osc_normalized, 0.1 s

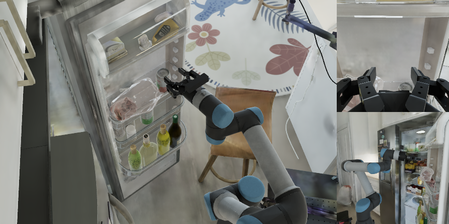R 451 56 1357, 99 -4 -16, -5 -100 0, 62. Camera -283 703 2588, 42 -35 -84, -65 -76 0

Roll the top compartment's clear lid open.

[0.008, 0.034, 0.088, 0.000, -0.025, 0.000, -0.45]
